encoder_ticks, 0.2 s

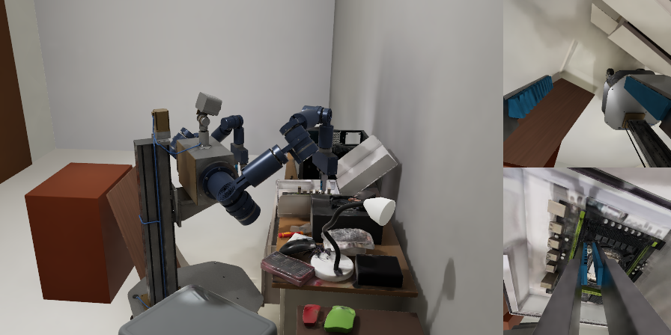R joints 39 76 144 66 134 -87 -133, 485 -307 76, 0 0 -100, -15 -99 0, 7. L joints -136 -54 127 -131 -74 128 -73, 401 428 -107, 1 0 -100, 0 -100 0, 92. Torso joints 378. Base. Camera -485 -1836 817, 37 86 -34, 92 -39 0
2489,2910,3685,2797,3569,1061,530,7,498,1434,3496,557,1207,3503,1223,92,378,0,0,2048

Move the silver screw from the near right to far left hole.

2489,2909,3683,2802,3569,1066,531,1,498,1434,3496,557,1207,3503,1223,92,378,0,0,2048
